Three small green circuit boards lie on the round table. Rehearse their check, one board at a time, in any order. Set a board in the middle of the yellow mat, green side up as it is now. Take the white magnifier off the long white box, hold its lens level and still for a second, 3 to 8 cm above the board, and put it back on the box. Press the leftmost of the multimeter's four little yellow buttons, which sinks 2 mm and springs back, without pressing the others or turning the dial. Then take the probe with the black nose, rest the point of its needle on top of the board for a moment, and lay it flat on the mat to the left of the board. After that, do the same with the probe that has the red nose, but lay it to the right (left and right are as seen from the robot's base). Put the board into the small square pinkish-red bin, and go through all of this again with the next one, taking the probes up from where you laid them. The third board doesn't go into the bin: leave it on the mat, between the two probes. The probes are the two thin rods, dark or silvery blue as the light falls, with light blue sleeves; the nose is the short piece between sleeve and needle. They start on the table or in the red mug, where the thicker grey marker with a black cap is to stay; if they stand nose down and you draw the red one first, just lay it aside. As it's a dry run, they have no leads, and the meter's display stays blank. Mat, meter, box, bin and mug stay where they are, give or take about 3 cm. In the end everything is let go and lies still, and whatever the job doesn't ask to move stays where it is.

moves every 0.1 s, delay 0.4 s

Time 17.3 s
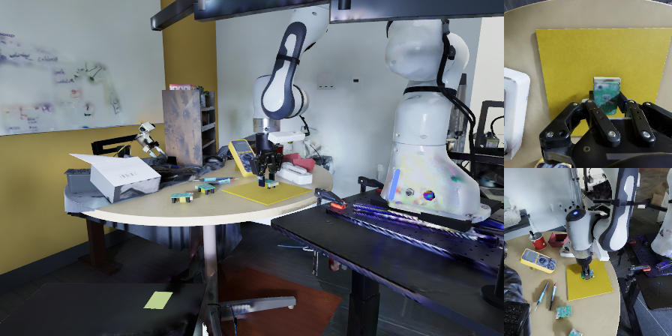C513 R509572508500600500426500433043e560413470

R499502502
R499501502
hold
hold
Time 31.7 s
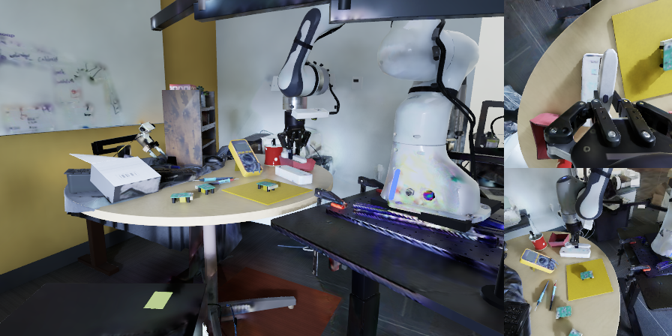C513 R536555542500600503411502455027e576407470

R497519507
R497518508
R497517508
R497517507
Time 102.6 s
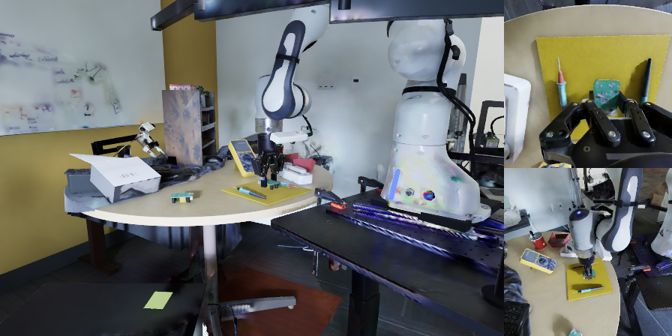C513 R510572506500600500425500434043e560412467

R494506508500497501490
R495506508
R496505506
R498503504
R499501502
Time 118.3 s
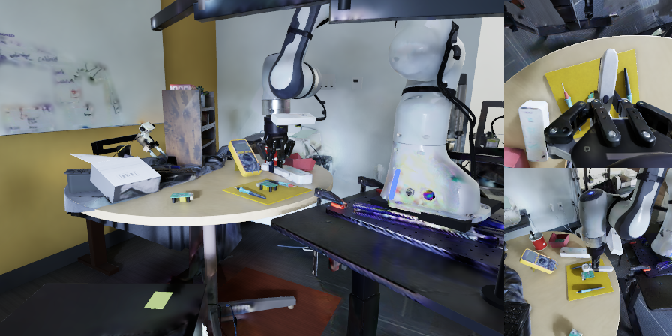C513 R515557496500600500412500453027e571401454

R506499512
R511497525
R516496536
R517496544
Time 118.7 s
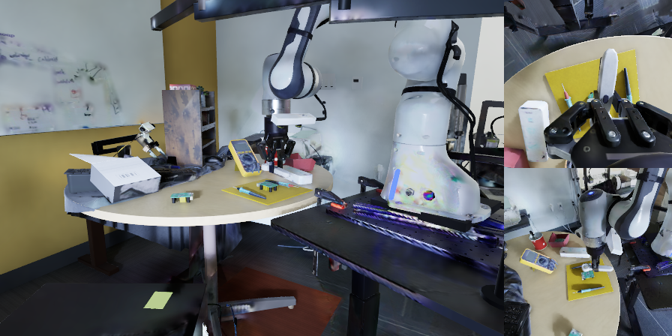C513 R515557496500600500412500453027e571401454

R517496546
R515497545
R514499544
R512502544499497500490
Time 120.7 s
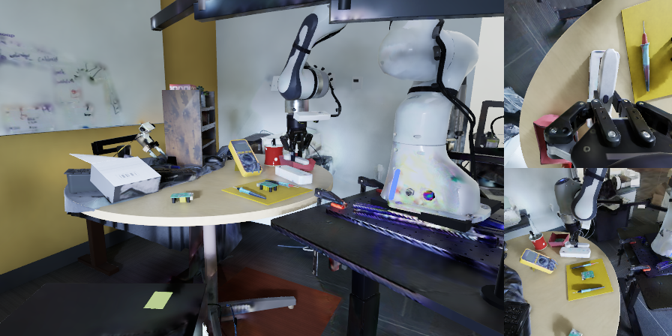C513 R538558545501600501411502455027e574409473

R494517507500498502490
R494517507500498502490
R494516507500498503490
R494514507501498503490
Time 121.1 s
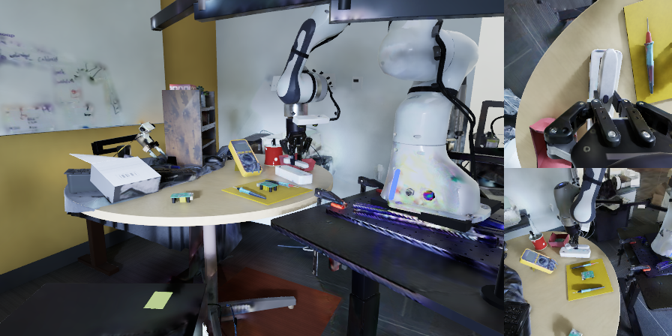C513 R538561545502600500411502455027e573411476

R494512507501498502490
R494510506
R494509506
R493509506
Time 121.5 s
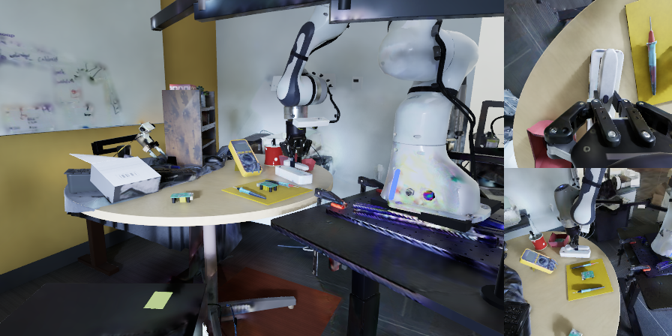C513 R538564546502600499411501455027e572412477

R494508505
R495507503
R497504502
R498501501
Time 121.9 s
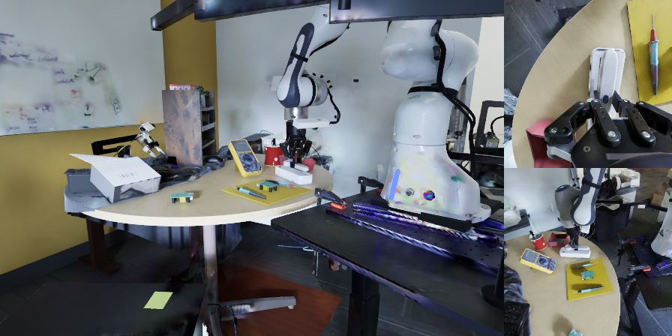C513 R538564546501600500411501455027e572413478

hold
hold
R501499499
R502499499
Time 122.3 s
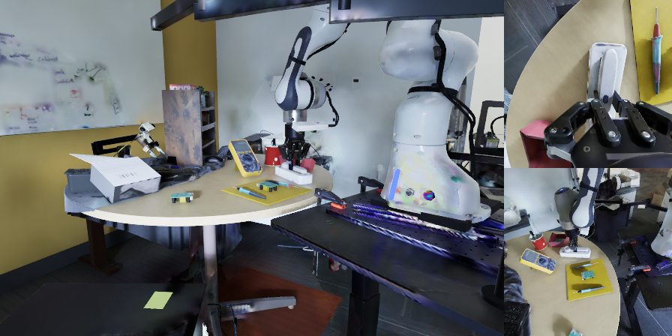C513 R537567547500600500411500454027e571414480

R501499499
R501499498
R501499498
R501499498
R501499498
R501499498
R501499498
R501499498
R501499498
R501499498
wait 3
R500499499500500501522
R500499500500500501522
R500499500500500501522
R500499501500500500513
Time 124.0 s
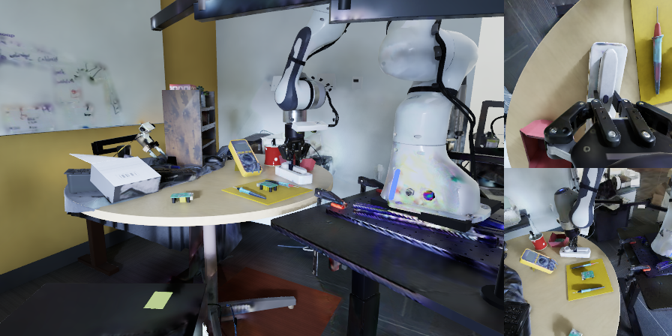C513 R537567547500600500411500454027e571414479

R499485501
R498471501
R491461503499499500460
R484455505499498500460
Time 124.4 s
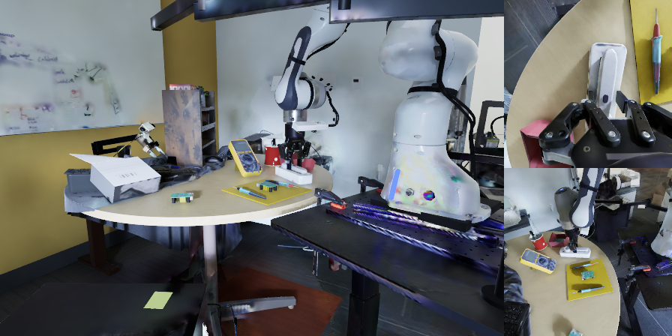C513 R537566547500600500411500454047e571414479

R474458508499498500460
R467464512499498499465
R461472515498498499475
R458478518498499499485
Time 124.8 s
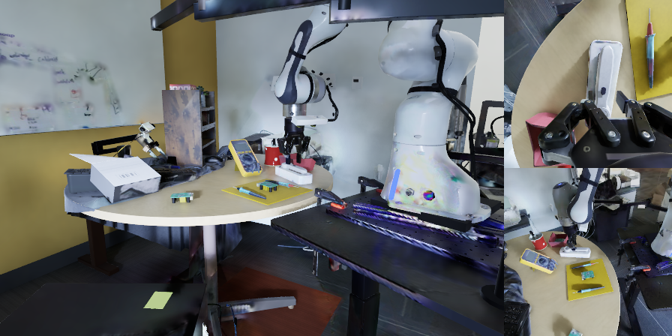C513 R536561548500600501411500454046e572412477

R456483520498500498495
R454487522
R453492524
R452496525499502498500
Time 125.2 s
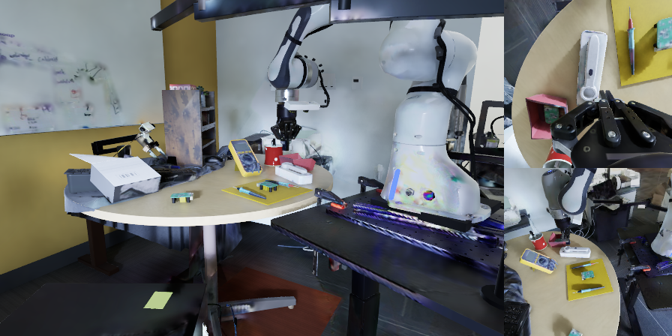C513 R527547551498600501413499450003e573408471

R451499527
R451501527499501498500
R451502528499501497500
R451504528499501497500
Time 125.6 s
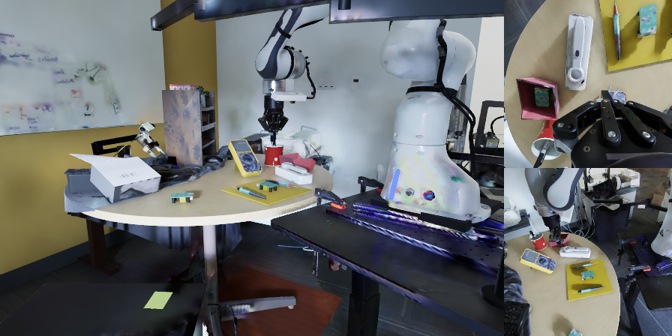C513 R515540555498600501415499448001e570409472

R464507523499502497500
R467510522499502497500
R471511520499502497500
R472511520499502497500
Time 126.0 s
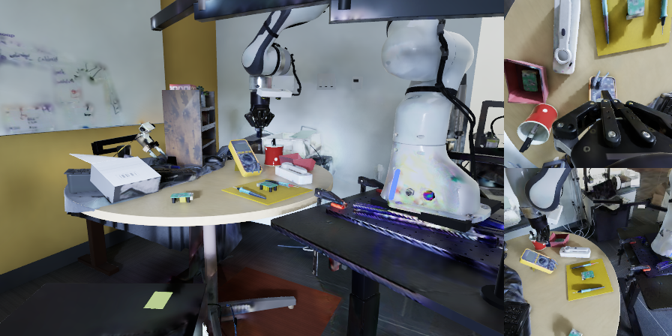C513 R503537560497600501415498447000e566413475

R476511517500502497500
R480514514500503497500
R484517512500503497500
R488519510500503496500
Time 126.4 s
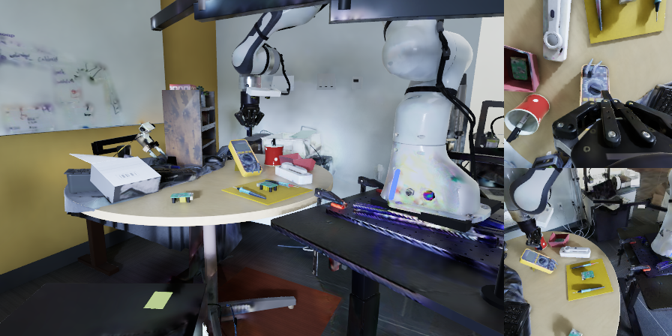C513 R494536565497600500416498446000e561418479

R489519509500503496500
R490518509500503496500
R491517509500503496500
R492516509500503496500
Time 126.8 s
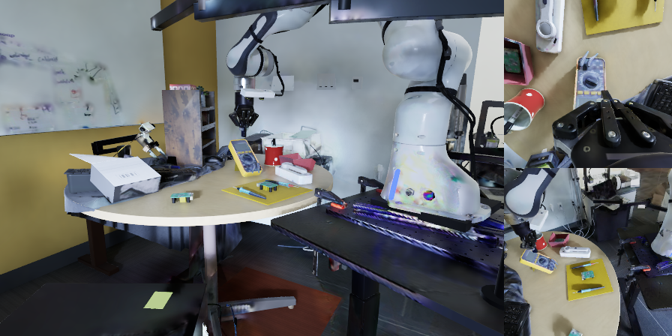C513 R488537568497600500417497445000e558423482

R493515508500503497500
R495513507500503497500
R497511506500503497500
R497510505500503497500
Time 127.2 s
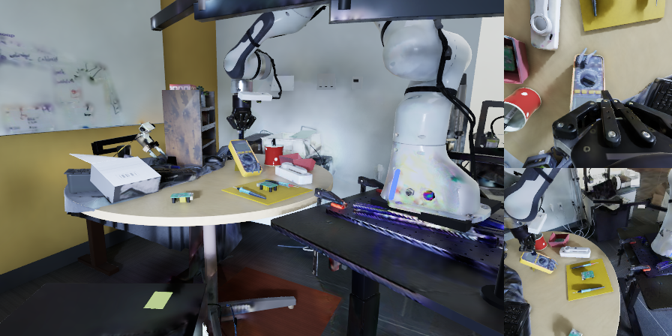C513 R485540569497600500417497445000e556426483

R498509504500503497500
R498509504500503497500
R498509504500502497500
R498507503
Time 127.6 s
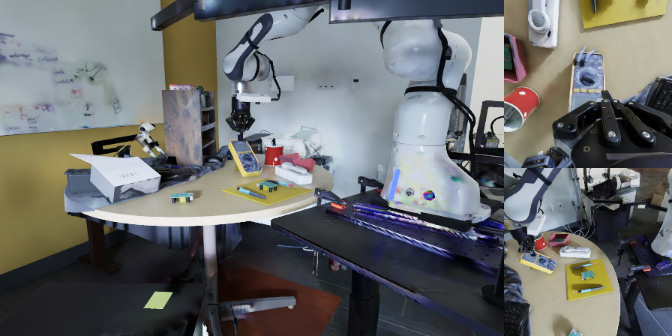C513 R484541569497600499417497445000e555427484

R499504502
hold
R501498500
R501497500
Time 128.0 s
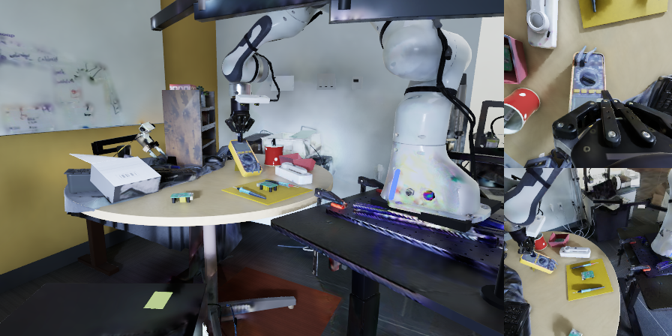C513 R484542570498600499416498447000e555429485

R501498499
R502498499
R502499498
R502499498
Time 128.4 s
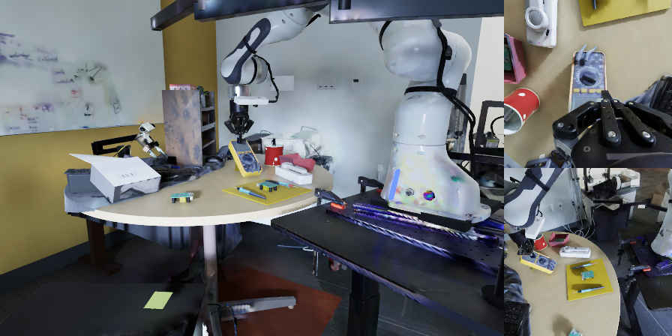C513 R483544571500600499415499447000e554430486

R502499498
R502499498
R502499498
R502499498
R502499498
R502499498
R502499498
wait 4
R501510497501501500500
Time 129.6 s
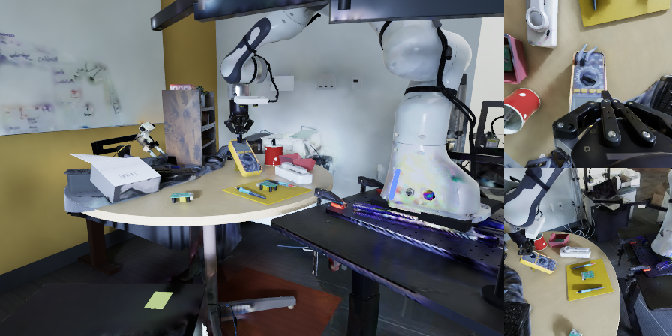C513 R484544570500600499415499447001e554430486

R502517495
R502521494501502500500
R499521498
R496519503502503501500
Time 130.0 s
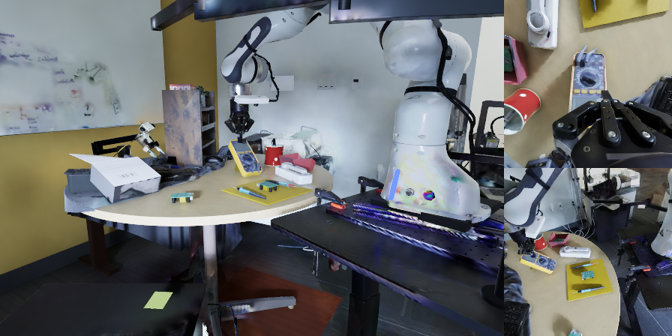C513 R484543570500600499415499447001e554430486

R493517507502503501500
R492514508502502501500
R491514510
R490513512
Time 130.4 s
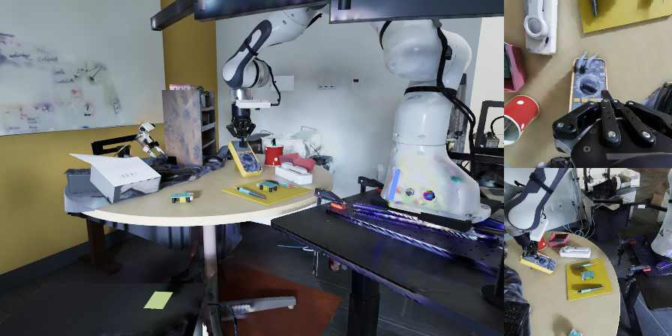C513 R486548567501600498415500447001e554430486

R490512513
R489511513
R489511513
R489510513
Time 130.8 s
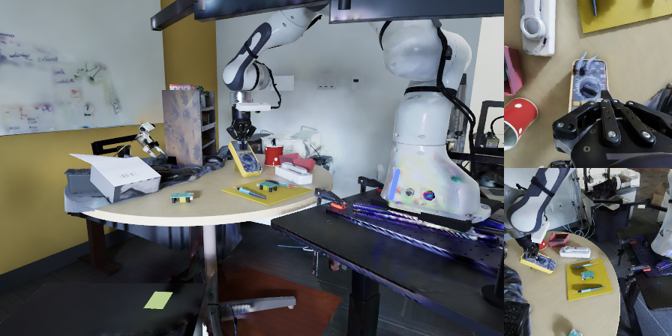C513 R486550567501600498415500448001e554431486

R490510513
R490509513
R490509513
R490509513
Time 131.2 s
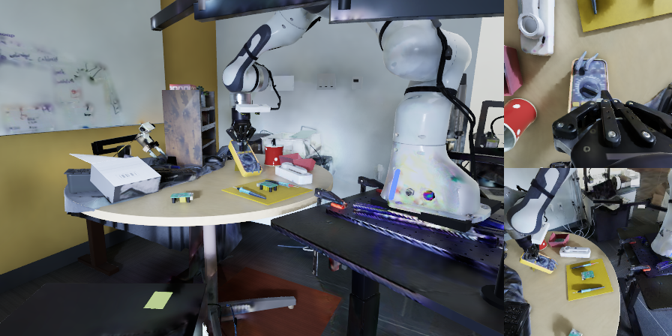C513 R486552567501600498415500448001e553432487

R490509513
R491509512
R491508512
R491507511
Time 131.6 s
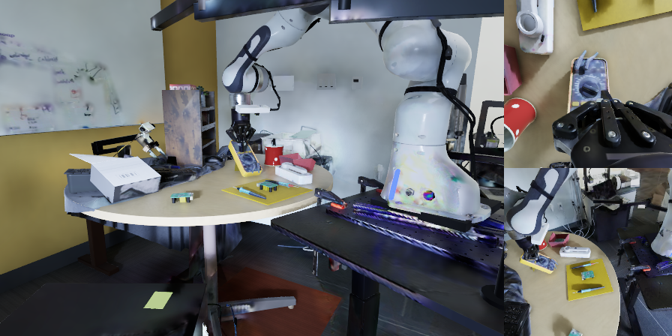C513 R485552568501600498415499448001e553432487

R491507511
R493507510
R495506507
R497503504
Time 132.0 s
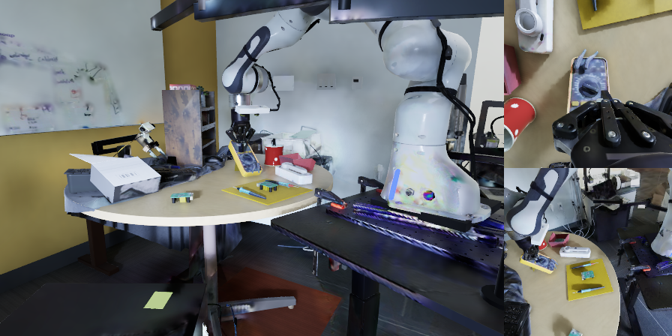C513 R485553568501600498415499448001e553433487

R498501502
hold
hold
hold
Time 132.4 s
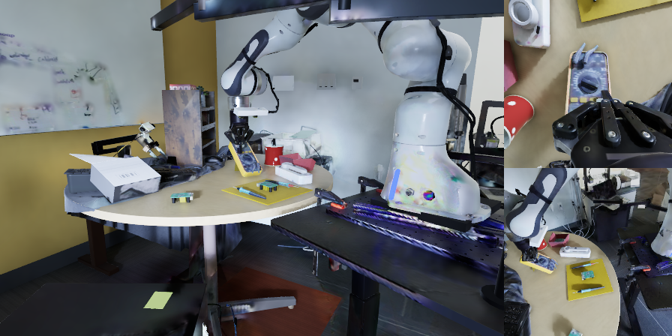C513 R483554571500600499414499449001e552435488

R504490493
R508480485
R510476472500498500536
R513474458500497500536
R515478446500497500533
R516482439499496499524
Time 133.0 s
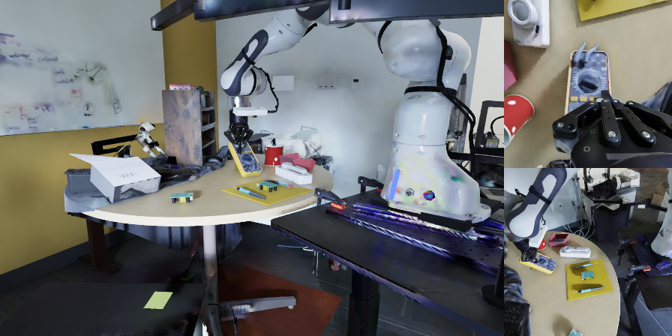C513 R483554571500600500414500449001e551435488

R517487436499496499514
R518490436499496499505
R518492437499496500500
R518493437500496500500
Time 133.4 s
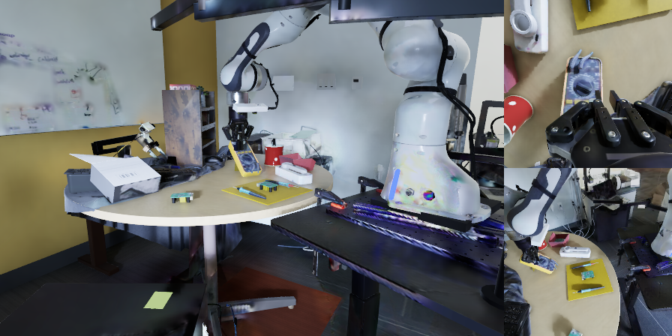C513 R483550564499600501415500447027e553429484

R518494438500496500500
R518495438500495500500
R517496438500495500500
R517497439500495500500
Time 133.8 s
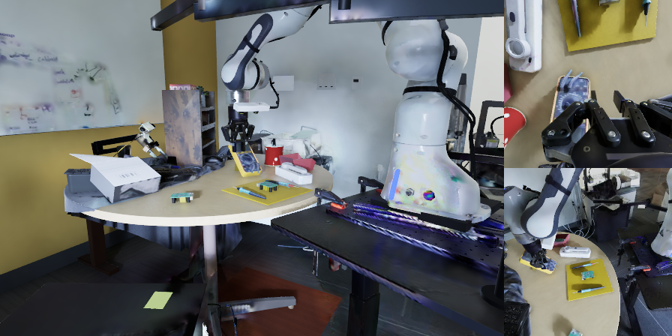C513 R483550550500600500417500444036e554422477

R517498440500496500500
R517499441500496500500
R517501442500496500500
R517502443500496500500
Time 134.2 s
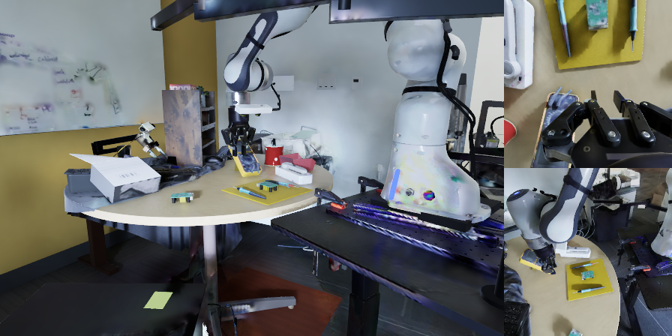C513 R485551535500600500420500440036e556416471

R517505444500496500500
R516506445500496500500
R516502459500497500500
R515504464500497500500
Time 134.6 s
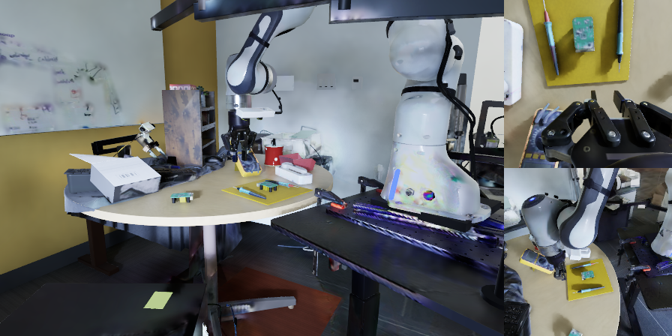C513 R485553523500600500422500438036e557413467

R515505470500497500500
R514506471500497500500
R513504476
R511505481
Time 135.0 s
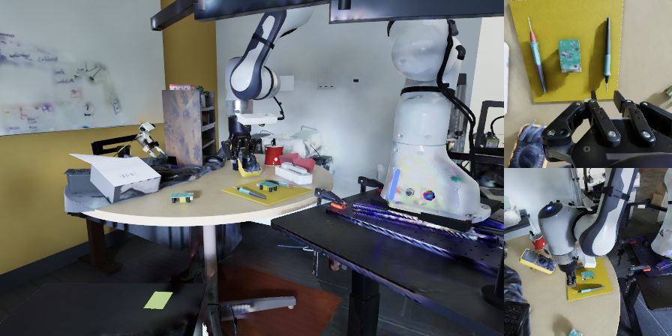C513 R486558508500600500424499435036e557411463

R510507486
R509508488
R509510489500498499500
R508510490
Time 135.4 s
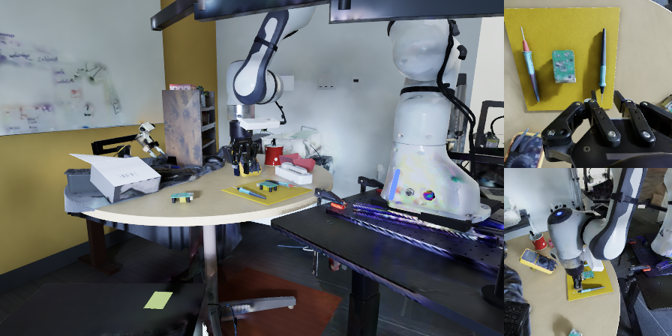C513 R488561502500600500426499433036e556411462

R508509490
R508508492
R508507493
R508504494
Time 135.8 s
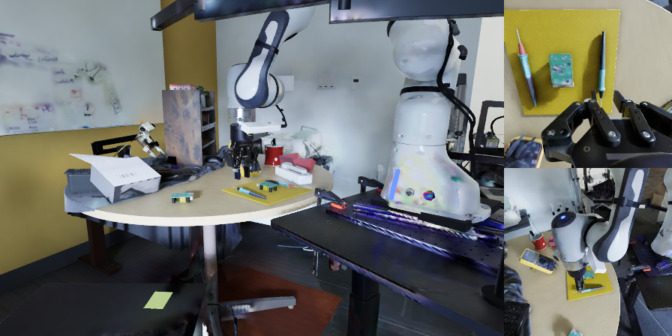C513 R488564501500600500426500433036e555412463

R508501495
R507499495
R507497496
R507497495
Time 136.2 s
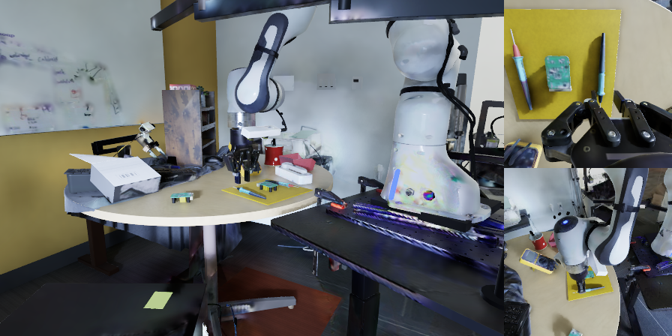C513 R488567500500600499427500432036e553414463

R506497496
R505496497
R503495498
R502495499
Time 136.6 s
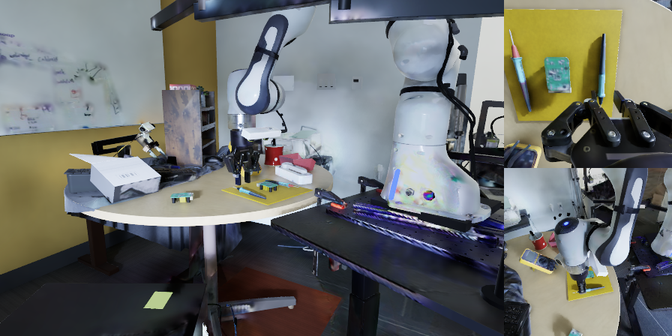C513 R489568499500600500427500432036e553414464

R501496500
hold
hold
hold
